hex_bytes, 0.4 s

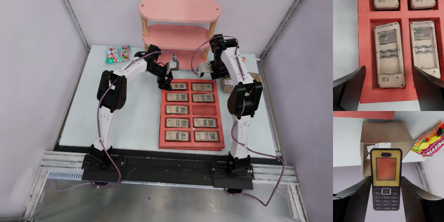R 327 786 658, 25 94 22, -16 -18 97, 48. L 40 858 638, 81 58 -7, -5 -4 -100, 76. Camera 946, 1 88 47, 100 -2 0

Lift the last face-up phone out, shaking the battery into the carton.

7C18628427E87727CAF1A8008018078008008001F3
